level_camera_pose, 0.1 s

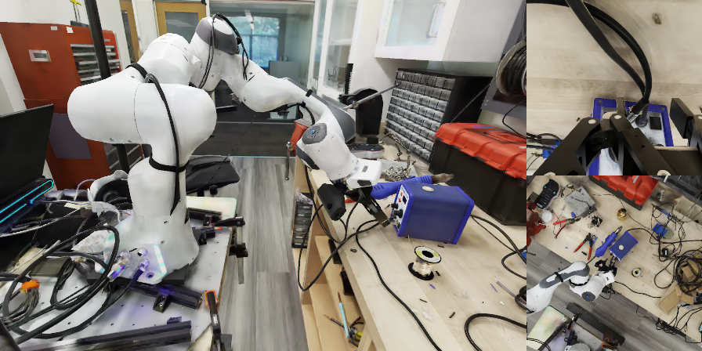R 356 431 618, 66 75 6, -8 -1 100, 49. Camera 465, 1 44 90, 100 -3 0
R589608405566575506492499600049

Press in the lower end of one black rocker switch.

R590610404566575505492500600050
